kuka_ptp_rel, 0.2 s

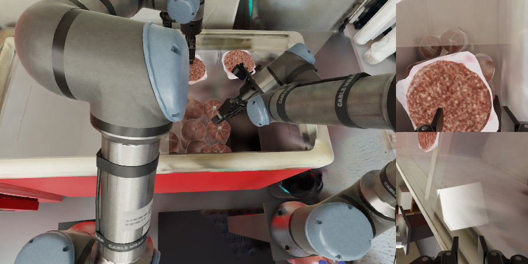R joints -72 -108 -134 -35 142 -10, 349 -102 35, -32 72 -61, 26 -56 -79, 26. L joints -107 -135 -72 -73 88 -103, 634 -36 1, -17 1 -98, 98 -5 -17, 70. Camera 56 41 722, 35 -10 -93, -10 -99 7

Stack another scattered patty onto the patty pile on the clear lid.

R: PTP_REL {A1 0.00, A2 0.04, A3 0.01, A4 -0.01, A5 0.03, A6 -0.05}
L: PTP_REL {A1 0.03, A2 -0.03, A3 0.10, A4 -0.07, A5 0.00, A6 0.02}
L: GRIP(70.2)
